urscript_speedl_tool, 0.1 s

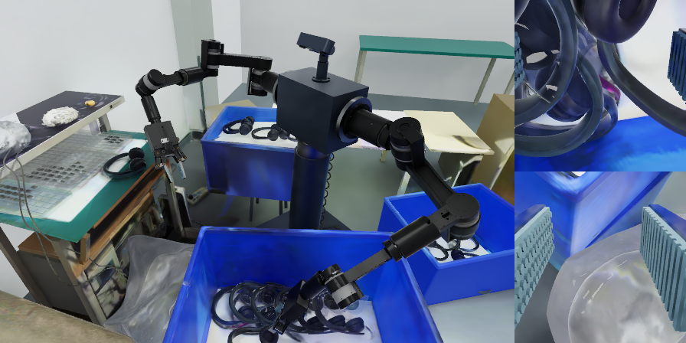R -291 646 908, 37 73 -57, -80 -7 -60, 42. L 62 1019 589, -40 91 13, -33 -1 -94, 67. Camera 775, 0 56 83, 100 0 0

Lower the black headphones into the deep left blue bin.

speedl(in_tool([0.000, 0.000, 0.000, 0.00, 0.00, 0.00]), a=5) # right
rq_move(121) # right
speedl(in_tool([-0.027, 0.001, -0.196, -0.03, 0.11, -0.06]), a=5) # left
rq_move(50) # left
